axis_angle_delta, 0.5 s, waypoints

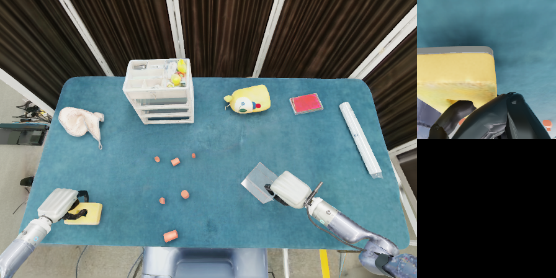R 340 -231 71, -31 41 -86, 69 71 9, 2, tips -19 101 98, -42 111 127, -38 81 81, -50 80 68, -57 81 48. L 288 421 35, -6 -57 -82, 100 -6 -3, 13, tips 12 95 109, 35 112 138, 32 78 86, 43 79 71, 57 78 60. Camera 240 -15 858, 36 1 -93, 3 -100 0

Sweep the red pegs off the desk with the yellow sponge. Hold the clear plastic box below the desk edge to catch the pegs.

right position: 0.1 -0.1 1.3; rotation: -0.65 -0.70 0.29 0.3; gripper: 0.0
left position: 0.1 0.1 2.0; rotation: 0.83 -0.54 0.12 0.3; gripper: 0.0; thumb: 0.0 0.0 0.1; index: 0.0 0.0 0.0
